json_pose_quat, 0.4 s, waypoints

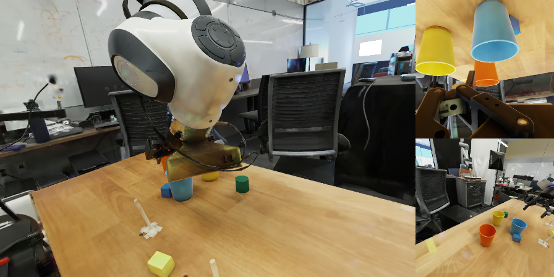R 527 -31 142, 17 73 -66, -95 29 7, 88. Camera 289 -464 331, 60 75 -29, 76 -64 -10
{"arm": {"position": [0.527, -0.031, 0.142], "rotation": [0.310, -0.529, 0.743, 0.271], "gripper": 0.088}}

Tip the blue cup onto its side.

{"arm": {"position": [0.549, -0.021, 0.106], "rotation": [0.343, -0.559, 0.704, 0.274]}}
